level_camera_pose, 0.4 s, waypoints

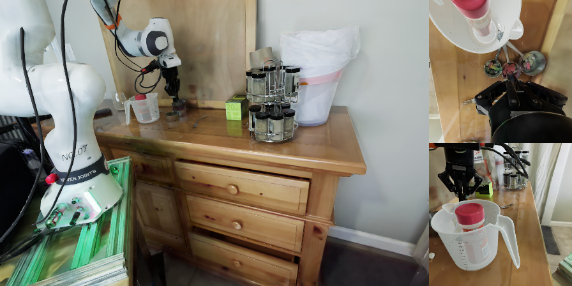R -217 261 1014, 1 99 14, 25 -13 96, 9. Camera 350, -5 46 89, 100 10 0
R446565504501599514525487596009

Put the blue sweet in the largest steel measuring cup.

R442565519509597521505478597000
